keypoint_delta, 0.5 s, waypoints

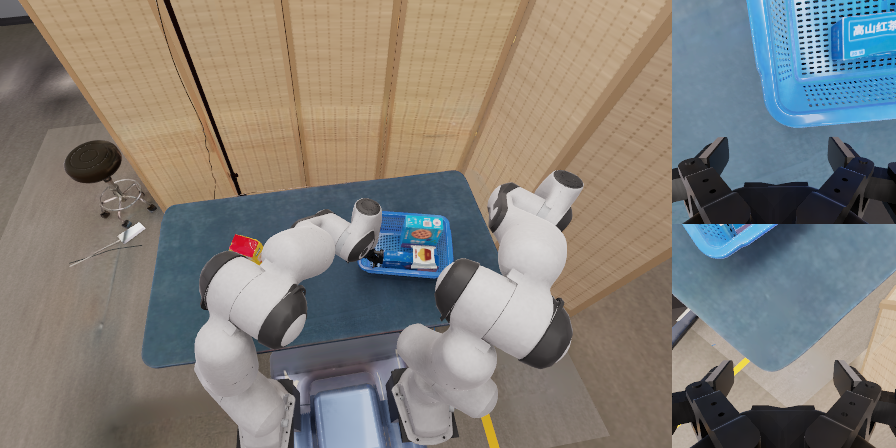R 547 987 553, 0 100 0, 60 0 80, 85. L 61 1106 559, -3 100 -2, 98 2 -21, 84. Camera 1261, -2 84 55, 100 2 0

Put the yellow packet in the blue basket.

R500500500502500503497500496 L290500435506498490506502522
